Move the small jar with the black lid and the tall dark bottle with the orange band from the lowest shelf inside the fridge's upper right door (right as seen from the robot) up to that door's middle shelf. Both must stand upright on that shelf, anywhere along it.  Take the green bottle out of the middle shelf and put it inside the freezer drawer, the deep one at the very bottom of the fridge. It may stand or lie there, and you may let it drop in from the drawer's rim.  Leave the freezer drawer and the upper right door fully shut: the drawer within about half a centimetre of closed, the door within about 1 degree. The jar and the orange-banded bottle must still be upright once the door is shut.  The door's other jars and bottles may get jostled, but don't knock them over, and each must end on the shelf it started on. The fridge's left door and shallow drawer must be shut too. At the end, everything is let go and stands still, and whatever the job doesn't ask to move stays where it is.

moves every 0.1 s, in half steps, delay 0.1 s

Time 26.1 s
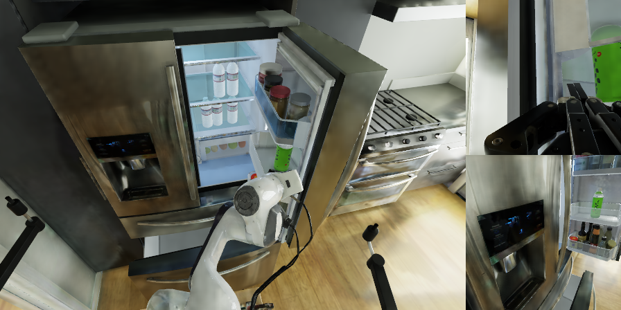C542 R552658396553550568422497563012e464651252

R441476526500518492527
R445484538499524493522
R449492551497526494520
R462496567496526496535
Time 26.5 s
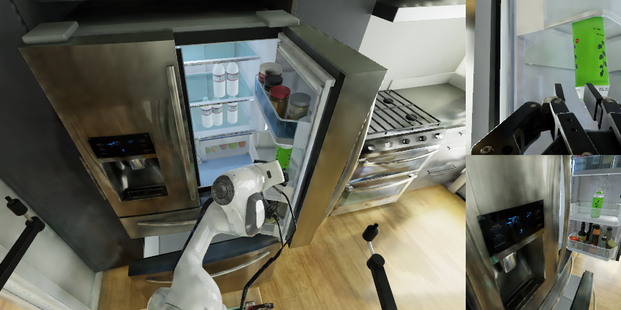C542 R540652401558547566426496568037e458649256

R475494579494526494526
R486492585494526494524
R499494572496522496516
R503496565496520496531
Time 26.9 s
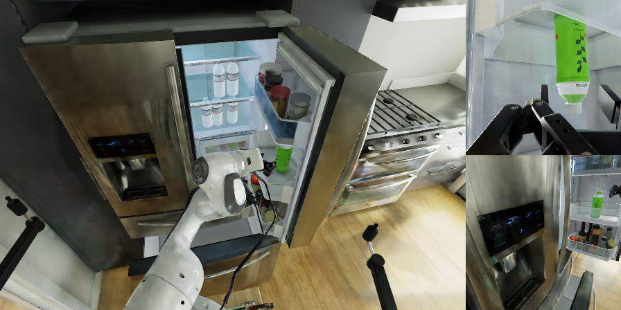C542 R532650411564547560433497574063e453644264

R509496557496518496524
R507496549497516494522
R507496544497514494512
R509498537497512494500
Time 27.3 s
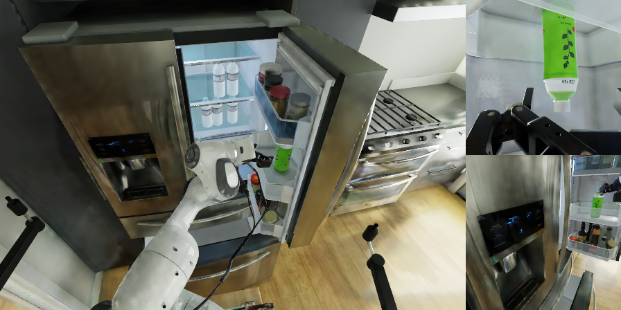C542 R530649419567547557437497577087e452641272

R511500531496512496500
R513502527496512496500
R513502527496510496500
R511502525497510494500
